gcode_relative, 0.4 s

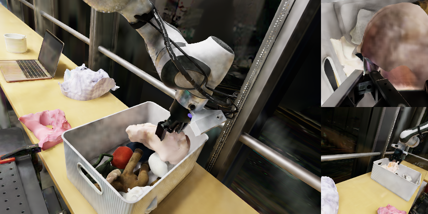R 694 -70 143, -3 22 -97, -99 -12 1, 50. Camera 299 -412 538, 61 63 -48, 78 -59 22

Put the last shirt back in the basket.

G91 G1 X0.2 Y-0.1 Z-13.1 A-0.2 B0.0 C0.0 S10.6
